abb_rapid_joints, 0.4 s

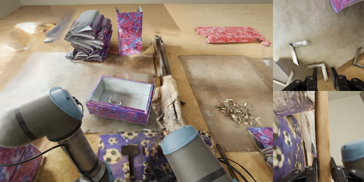R joints 19 -121 -132 -106 81 99, 144 -221 118, 50 -87 0, -15 -8 99, 28. L joints -57 -109 -117 -43 92 68, 498 513 85, 0 0 -100, -57 -82 0, 30. Camera -80 52 1005, 68 -2 -73, -3 -100 0
T_ROB_R: MoveAbsJ [19.3,-120.8,-132.4,-105.9,80.9,99.4], vmax, fine, tool0;
T_ROB_R: g_MoveTo 27.6;
T_ROB_L: MoveAbsJ [-57.1,-108.5,-117.4,-43.5,91.7,67.5], vmax, fine, tool0;
T_ROB_L: g_MoveTo 30.3;

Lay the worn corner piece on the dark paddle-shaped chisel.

T_ROB_R: g_MoveTo 0.0;
T_ROB_L: MoveAbsJ [-52.6,-112.2,-124.1,-33.5,91.8,61.6], vmax, fine, tool0;
T_ROB_L: g_MoveTo 30.2;
